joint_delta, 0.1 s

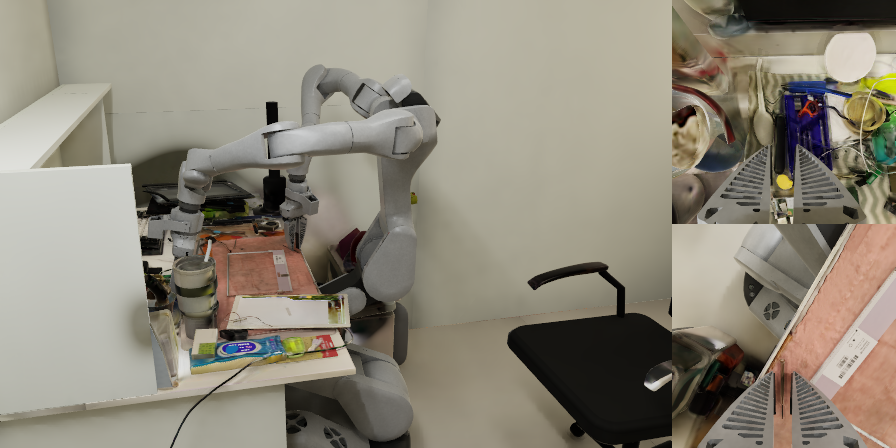R joints 39 -65 -160 -152 -6 -44 52, 31 -241 21, 6 -6 -100, 79 61 1, 20. L joints -10 28 114 -71 -158 33 55, 381 133 53, 26 3 -97, 12 -99 0, 30. Base. Camera 59 1697 805, -8 -94 -34, -100 9 0

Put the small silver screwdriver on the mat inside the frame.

R491493505500483500509501 L500500500500500500500501 B500500500
